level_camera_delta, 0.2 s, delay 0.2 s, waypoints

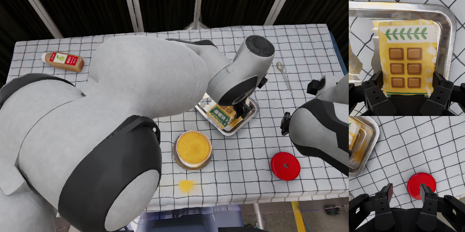R 349 618 195, 0 100 0, 94 0 -33, 46. L 191 731 328, 0 100 -2, 68 -1 -73, 73. Camera 779, 0 93 38, 100 0 0

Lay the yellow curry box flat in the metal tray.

R500500500500499500501 L510507509502503500460
